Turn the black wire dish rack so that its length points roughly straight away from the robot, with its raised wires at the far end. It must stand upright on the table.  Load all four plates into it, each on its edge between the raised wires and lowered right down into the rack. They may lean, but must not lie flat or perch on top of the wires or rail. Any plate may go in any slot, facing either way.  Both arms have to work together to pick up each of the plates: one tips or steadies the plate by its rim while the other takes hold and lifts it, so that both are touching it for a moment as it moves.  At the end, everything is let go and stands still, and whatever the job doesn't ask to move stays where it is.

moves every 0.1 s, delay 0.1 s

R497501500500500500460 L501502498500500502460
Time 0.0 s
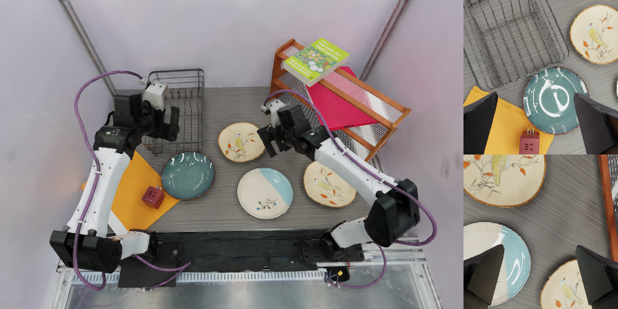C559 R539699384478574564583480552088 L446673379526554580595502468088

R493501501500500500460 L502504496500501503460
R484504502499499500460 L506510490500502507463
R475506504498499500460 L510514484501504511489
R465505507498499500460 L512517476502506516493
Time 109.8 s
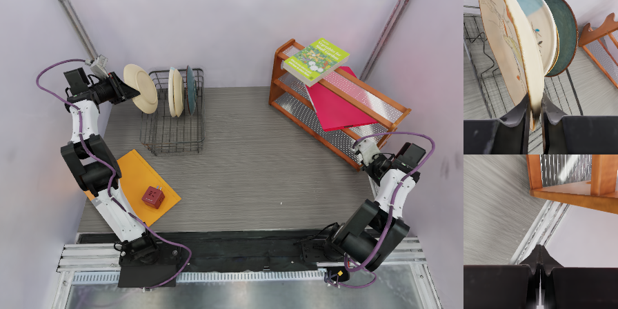C559 R623717361505580559571456554000 L412685427554531578575440473009

L502456522519502507492
L502457518519502506492
L502457517518502506492
L503458518518502506492
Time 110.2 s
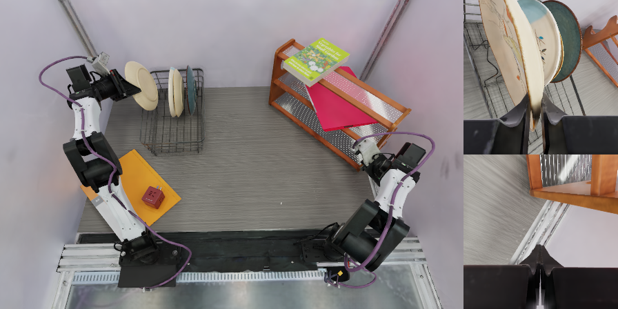C559 R623717361505580559571456554000 L412686431554531579575440472009

L502457519519502506492
L503456516518502506492
L503456513518502506492
L503454511518502506492
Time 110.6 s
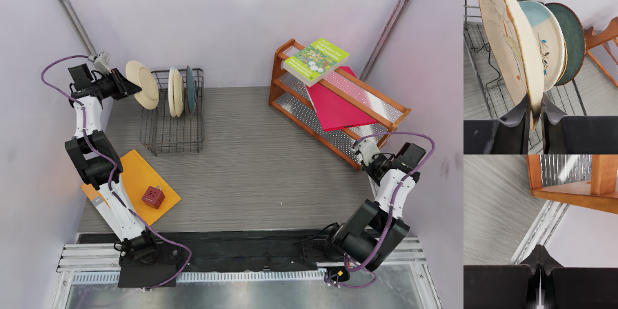C559 R623717361505580559571456554000 L412687434554531579575440472009

L503453509518502506492
L503453508518502506492
L503453508518502506492
L503456508517502506492
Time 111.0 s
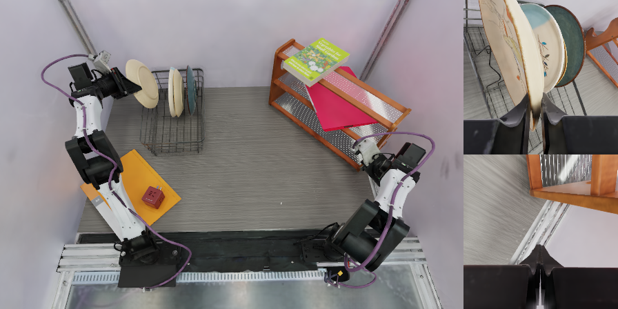C559 R623717361505580559571456554000 L412686435554530579576441471009

L502461506516501505492
L501468504514501504492
L500474501511501503492
L500479499508501503492
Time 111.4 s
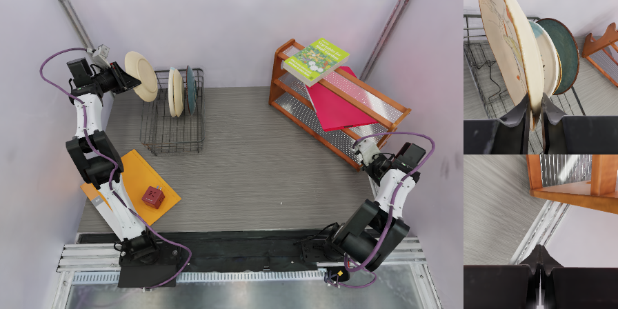C559 R623717361505580559571456554000 L412680438553524581577447465009

L501485497505501502492
L501493497
hold
L499506500
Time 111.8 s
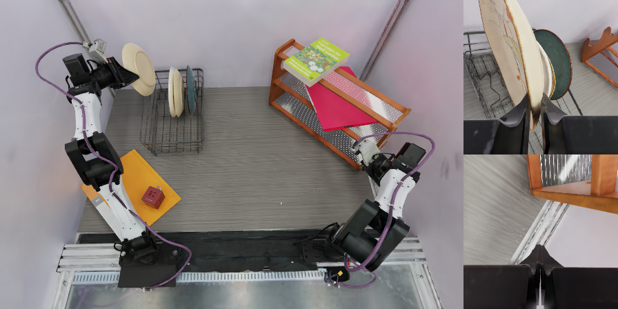C559 R623717361505580559571456554000 L412675437554520582578450461009

L498509501
L498509501
L498509501
L498509501
L499509501
L499509501
L499509501
L498508501
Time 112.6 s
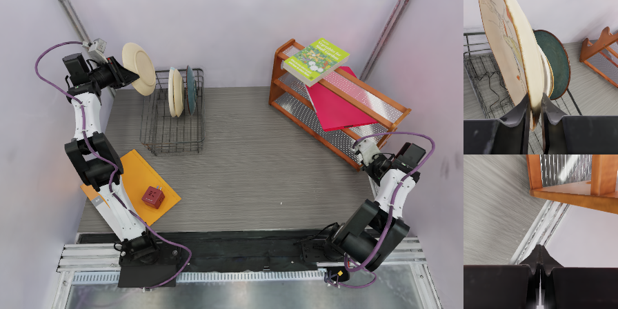C559 R623717361505580559571456554000 L413674437554520582577450461009

L499507501
L499507502
L499506502
L499506502
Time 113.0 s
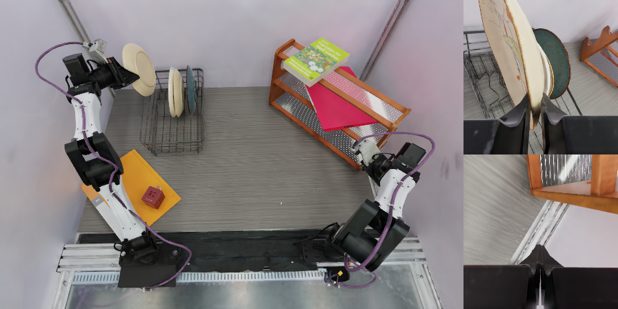C559 R623717361505580559571456554000 L413675436554520582577450461009

L502512502
L504517503497500499492
L503517503
L505514504498500500492
L506512504
